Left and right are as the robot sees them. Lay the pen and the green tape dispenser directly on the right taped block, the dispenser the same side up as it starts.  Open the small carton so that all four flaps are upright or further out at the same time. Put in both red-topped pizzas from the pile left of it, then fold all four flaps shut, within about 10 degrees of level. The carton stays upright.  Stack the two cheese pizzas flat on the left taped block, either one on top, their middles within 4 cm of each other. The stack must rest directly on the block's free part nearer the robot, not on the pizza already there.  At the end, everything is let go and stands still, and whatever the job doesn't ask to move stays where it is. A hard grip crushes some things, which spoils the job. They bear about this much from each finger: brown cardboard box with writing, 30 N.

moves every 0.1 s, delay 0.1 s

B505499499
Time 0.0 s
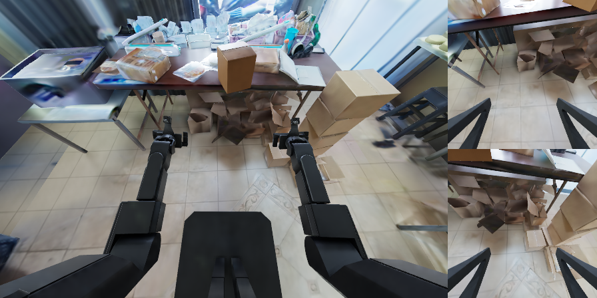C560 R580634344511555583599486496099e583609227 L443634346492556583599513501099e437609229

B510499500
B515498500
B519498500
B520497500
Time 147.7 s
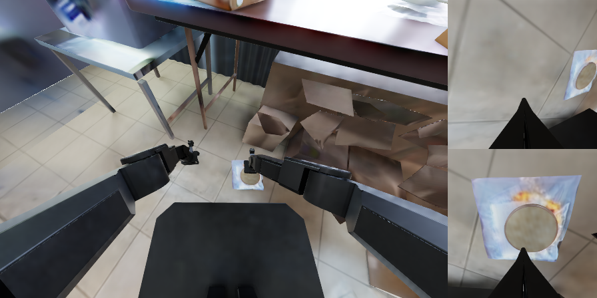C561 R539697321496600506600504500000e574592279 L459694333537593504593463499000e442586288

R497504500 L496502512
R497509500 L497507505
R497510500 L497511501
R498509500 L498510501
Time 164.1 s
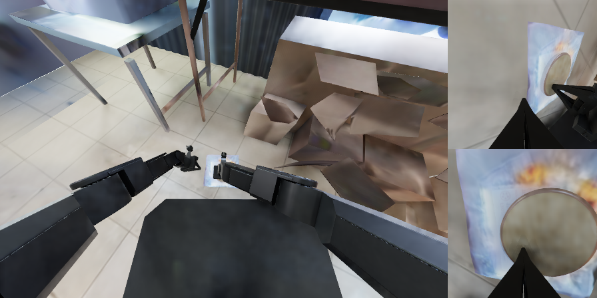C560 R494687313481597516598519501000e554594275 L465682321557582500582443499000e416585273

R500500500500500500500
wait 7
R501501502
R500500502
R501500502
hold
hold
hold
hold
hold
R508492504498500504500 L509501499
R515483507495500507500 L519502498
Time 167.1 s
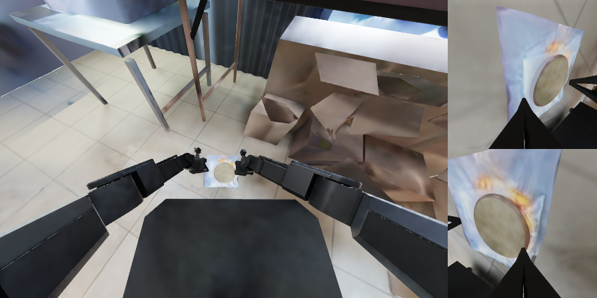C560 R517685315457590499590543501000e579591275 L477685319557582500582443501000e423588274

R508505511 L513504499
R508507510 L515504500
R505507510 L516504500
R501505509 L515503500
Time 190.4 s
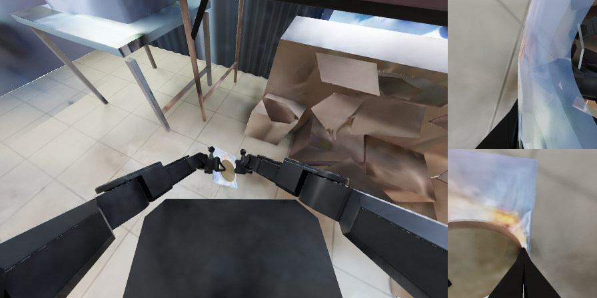C560 R516689319458591500591542500000e574591277 L500675316570572499572430501012e424590272

R512492497 L480478500501500501490
R513493495 L474480500500499502490
R511494493 L474480500500499502490
R510494492 L476479501
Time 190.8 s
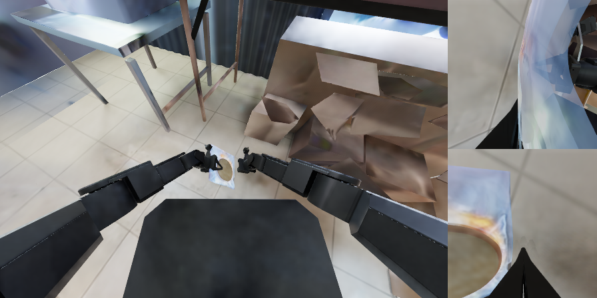C560 R521686319458591501591542501000e580590276 L494667315568574498574432499012e417588270

R507495492500500499500 L481480501506502505490
R504496493500499498500 L486484501511506510490
R499497492501498499500 L492484499513509511490
R500497492501498498500 L495483500514509510490
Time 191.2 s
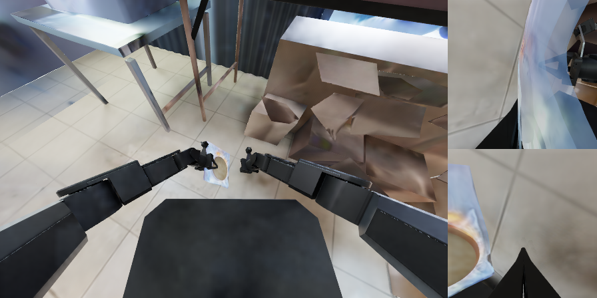C560 R523683318459591502591541501000e584589275 L490661315559581504580442487012e410584270

R504499490501498497500 L492482501514509510490
R505500490501498497500 L489484500513509511490
R504500489501498497500 L489485500513508511490
R503499490501498497500 L491484499513508511490
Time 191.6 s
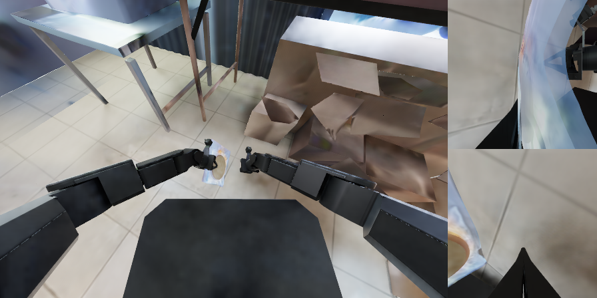C560 R524681317463593504593537503000e586589274 L489656315547587513585460466012e407580272

R502499490501498497500 L491484499513509511490
R503499490501497497500 L491484499513509511490
R503500489501497497500 L490485500513508511490
R504500490501498497500 L491486498512508511490
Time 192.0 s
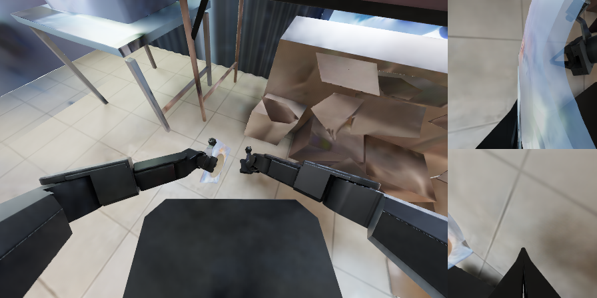C560 R524679316466594505594534505000e588588274 L488651314536590524585479451012e406578274

R504500490501498497500 L491486498512508511490
R503499490501498497500 L491486499513508511490
R503499490501498497500 L490486500513508511490
R503499490501498497500 L491487499512508511490
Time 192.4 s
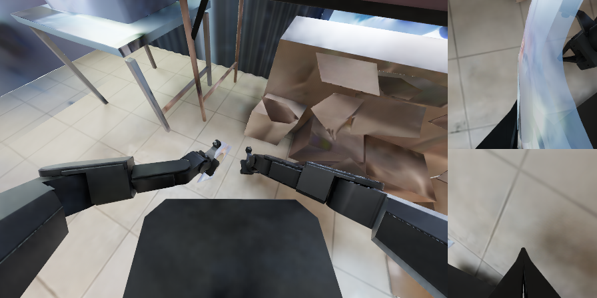C560 R525677315469595506595530507000e589588273 L487645313526589538579503439012e407575277

R504500490501498497500 L491487500512508512490
R504500490501498497500 L492488499512508512490
R504500490501498497500 L494485499512508511490
R503499490501498497500 L497484497511509511490
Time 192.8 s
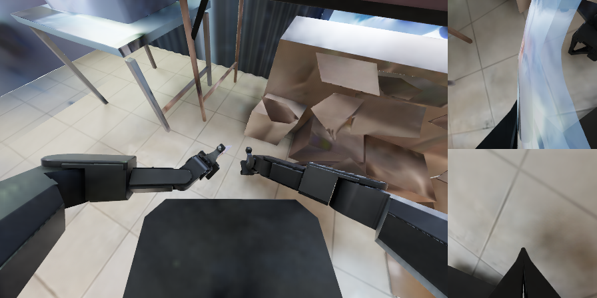C560 R526675313473596508596527509000e591587273 L485640313516584551569528433012e408572281

R503499490501498497500 L500480498511511510490
R503499490501498497500 L500478499510511510490
R504499490501498497500 L502477499510511510490
R504499490501498497500 L504477499511512510490
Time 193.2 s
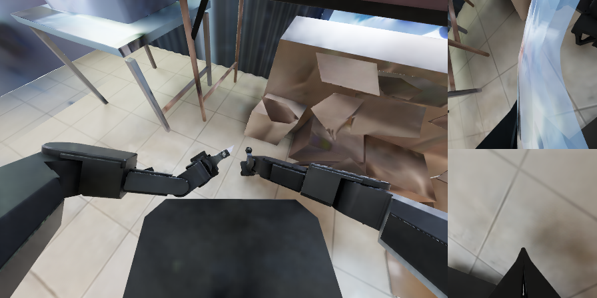C560 R527673312476597511597522511000e592587273 L484631312511576564549551430012e410567287

R504500490501498497500 L507478498511512510490
R503500490501498497500 L509478497510512509490
R503499490501498497500 L511477498510512509490
R503499490500498497500 L510476499510511509490
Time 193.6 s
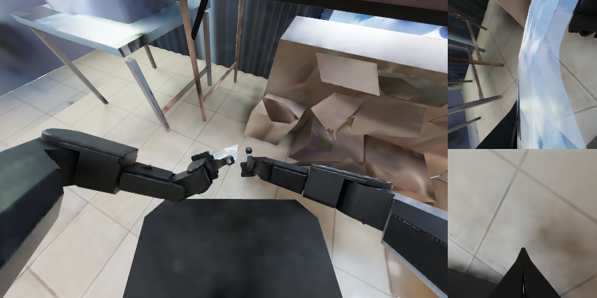C560 R527672311480597513597519513000e593586273 L486623310511569572530567432012e412563291

R504499491501498497500 L510477499510512509490e501495504
R504499492501498497500 L510476498511512509490e497498500
R504498492501498497500 L506477498510509508490
R504498493501498496500 L505479497509510509490
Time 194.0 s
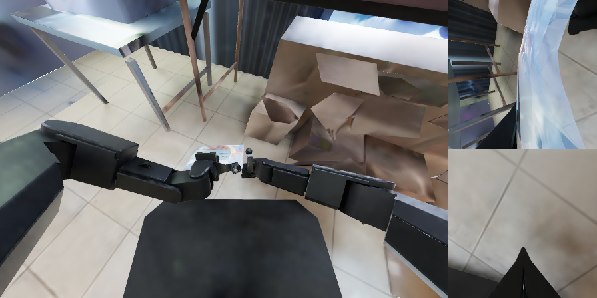C560 R528670309483598514598515514000e593586272 L490614309514559580507580440012e413560294

R503497493501498497500 L505474501510510509490e494492501
R503496494502498497500 L507471501509510507490e492495498
R504496495502498497500 L503468500504503501490
R504497494501497497500 L498466499
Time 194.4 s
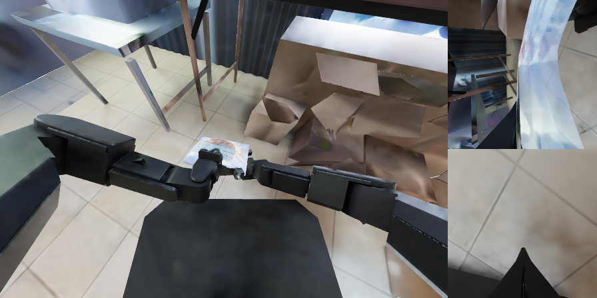C560 R529669307487598515598511516000e594586272 L493604308520551584488586451012e413556295

R504496496502498497500 L497460504
R504495498502498497500 L497457506502499498490e489484501
R504495498502498497500 L497460504e488487499
R504494499503498497500 L494463503500498498490
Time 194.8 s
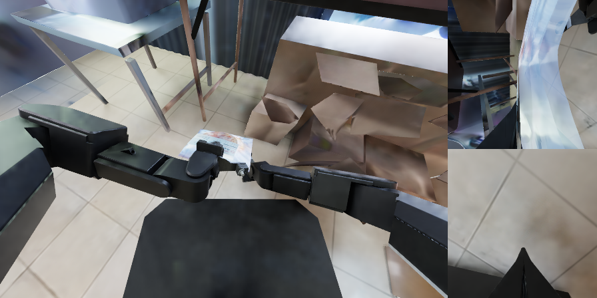C560 R530668305490598517598506518000e594586272 L494589307520551584487586451012e411553296

R503506500503498497500 L495475504
R503496501 L493478504500496497490e480536466
R505504499 L493498497497497499490
R502500500 L493496498496496496490
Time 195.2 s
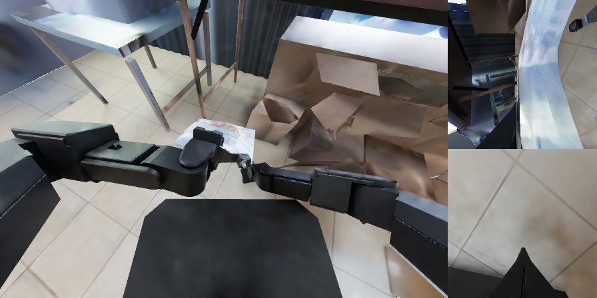C560 R530667305492598519598504520000e594585272 L494581308521548585486587453012e407557291

R503493500 L494485503
R503499500501500498500 L494488503e496507484
R504493499 L494485501e497525471
R502493498 L496489498498497498490
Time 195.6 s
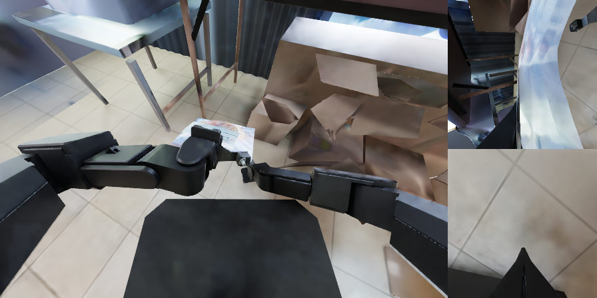C560 R531667305493598520598503519000e594585272 L492578310519548585485588454012e406565285

R499499496500499498500 L500493497498498496490
R499497497 L502490499499499497490
R498501497 L500494500
R497497498 L502494497497498498490e512524476
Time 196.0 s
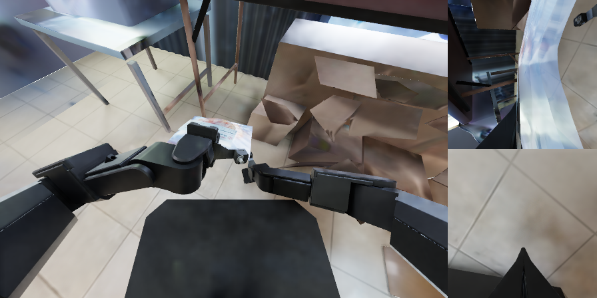C560 R531667304495598520598501519000e593584272 L490574309520548586487588454012e405572277

R498500498 L502496496497499498490e509512483
R500495497e497493500 L500491498498498498490e509510484
R500497495 L497488502
R500497495 L501491499498498497490
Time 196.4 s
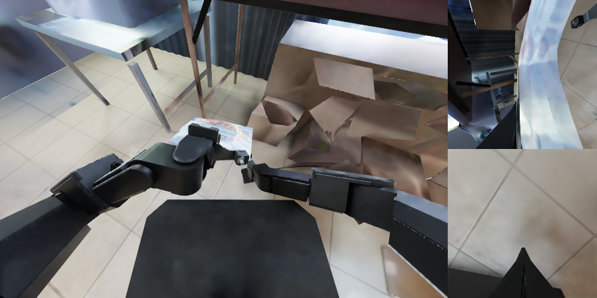C560 R530667305494598521598502520000e593584272 L491574309519548586486588454012e410581270

R500499495500499499500 L501494497497499497490e513513484
R500503494 L499495499e508506487
R499501495 L501494498498498496490
R501503494 L499496498
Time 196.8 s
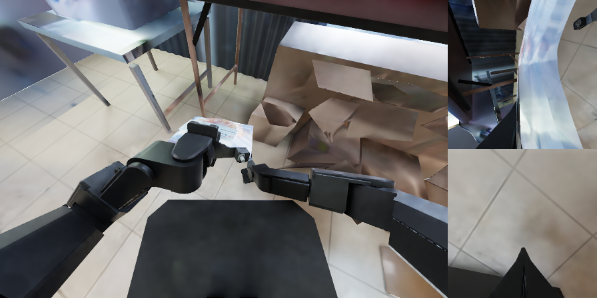C560 R534668304494597522598502521000e596584271 L494574308519549585488587453012e417588264

R499501495 L500496497e513510485
R500501494 L501495497498499498490
R500502494 L501497497498499498490
R499503495 L500498498498498498490e509507490
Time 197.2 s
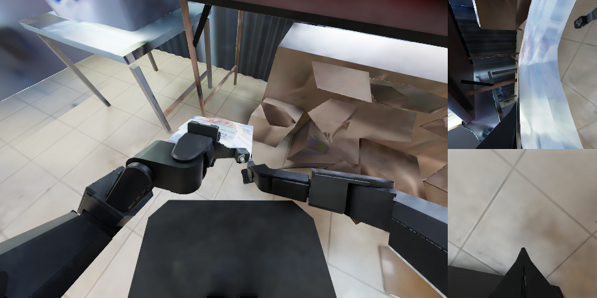C560 R531673305494598521598501520000e593589272 L492578309519548586487588454012e419597262

R500504495 L499501498498499498490
R500503494 L499501498
R500502495 L497502499
R499503496 L497503499
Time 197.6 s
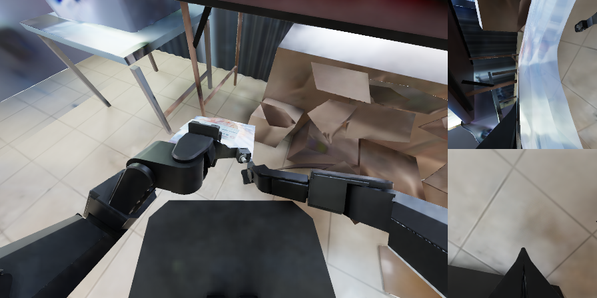C560 R531674305494598521598501521000e593590272 L493578309520548585488587453012e421599261

R499502498 L497502499
L497501500
hold
hold
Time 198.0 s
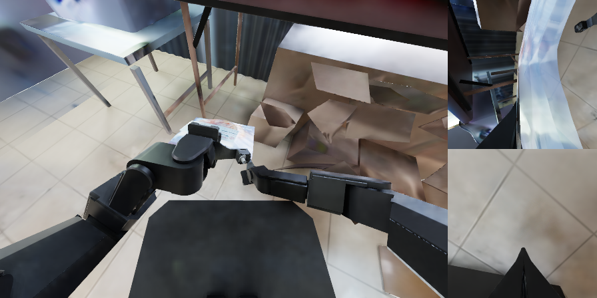C560 R531675304495598521598501521000e592590272 L492579309520549585489587452012e421599260

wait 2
R501496498 L500496500
R501493498 L500493500
R500490498 L502490500
R498488499e499487500 L506489498e497484504
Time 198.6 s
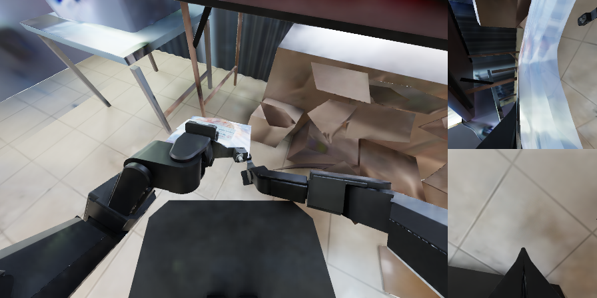C560 R532675304496598521598500520000e592590272 L490578310518549585489587453012e421599259

R500486499e500487501 L505488497e501487502
R502486497e501486499 L501489498500502503490e503487500
R501486499 L500484502
R501486499 L503486500
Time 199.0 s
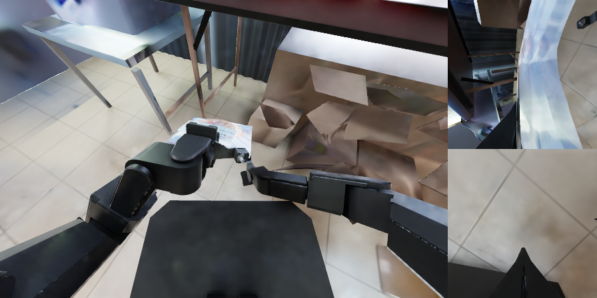C560 R531672307495598521598500521000e592586275 L491575312518549585489587452012e422596261

R502486499 L503486500
R501484499 L503485500
R502486497 L503486500
R502486497 L503486500
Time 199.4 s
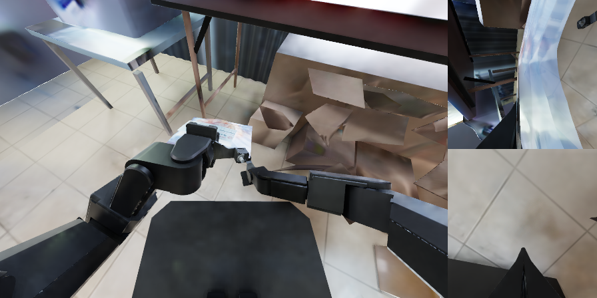C560 R530671300495598521598500522000e592586268 L490575305517549585489587452012e422596253

R501486497 L503486500
R501485499 L503486500
R501484499 L503486500
R501487498 L503489500e514498493
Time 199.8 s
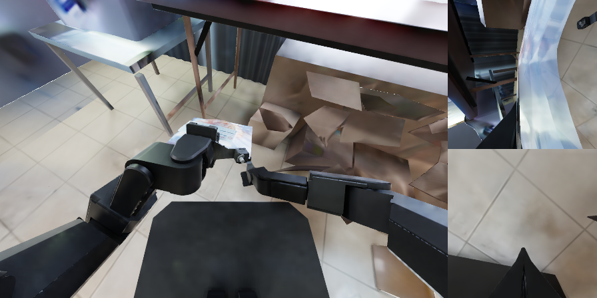C560 R529670303496598521598500519000e590584270 L490573309520550585488587452012e420595260

R501487498 L502489500e512497493
R501487497 L502490499
R501487498 L500492499
R501487498 L501491499e497488500
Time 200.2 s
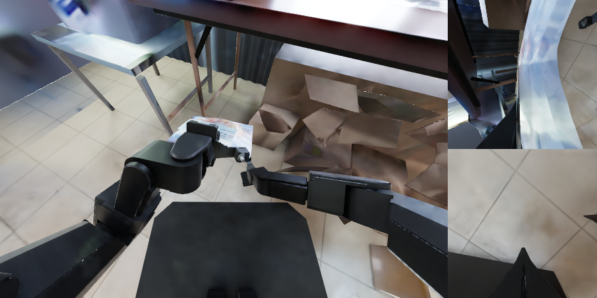C560 R532671306495598521598500520000e593586274 L493573313520549585488587453012e427598261

R503488499 L501491498e504493496
R504489497 L500492498
R504488497 L499491500
R503488498 L503491497e496487501
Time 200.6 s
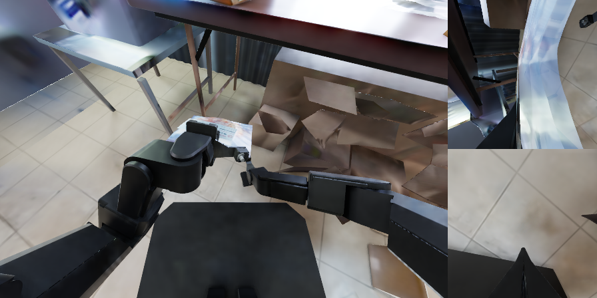C560 R530668303495598521598501520000e591584272 L491571310519549585489587452012e427597256

R504487498 L500490498e488482504
R505485499 L498489499500501503490
R505486497 L496488501
R505486497 L497487501
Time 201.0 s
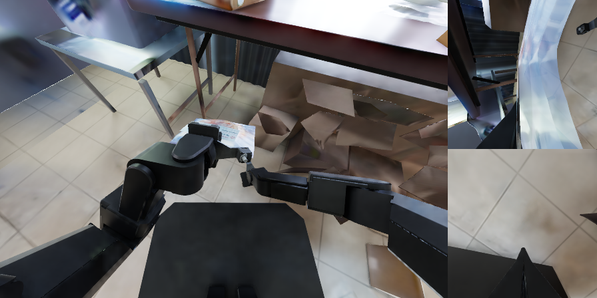C561 R531674302495598521598501521000e593590271 L493578308520550584491587451012e429604254

R505486498 L497487501
R505485499 L497487501e492482503
R505483500 L497486501e494483502
R505484498 L496487501501501503490
